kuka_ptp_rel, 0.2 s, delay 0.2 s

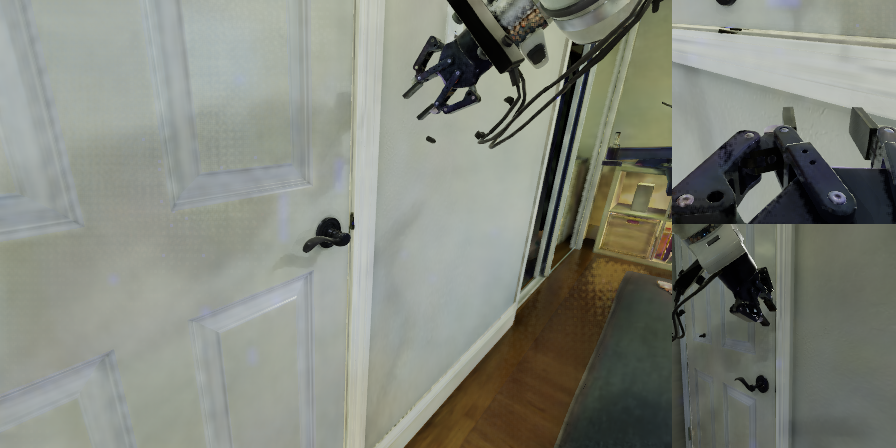R joints -16 6 13 -118 36 173 47, 730 -59 378, 76 7 -64, 64 8 77, 45. Camera 392 528 358, 64 -70 -31, -73 -68 1

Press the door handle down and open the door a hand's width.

PTP_REL {A1 5.32, A2 3.58, A3 -2.09, A4 -0.08, A5 -6.84, A6 1.88, A7 9.92}
